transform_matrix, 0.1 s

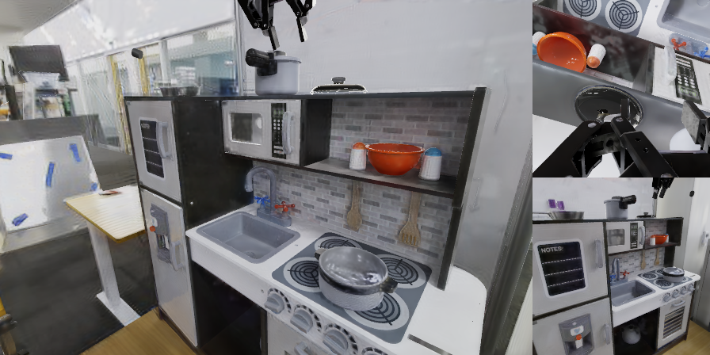R 642 -180 465, 43 -6 -90, -18 97 -15, 52. Camera 193 -469 360, 76 59 -29, 61 -79 -1
matrix: -0.883 -0.179 0.434 0.642 -0.228 0.972 -0.062 -0.180 -0.410 -0.154 -0.899 0.465; gripper: 0.052

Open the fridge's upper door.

matrix: -0.701 -0.526 0.481 0.588 -0.628 0.775 -0.070 -0.128 -0.336 -0.351 -0.874 0.460
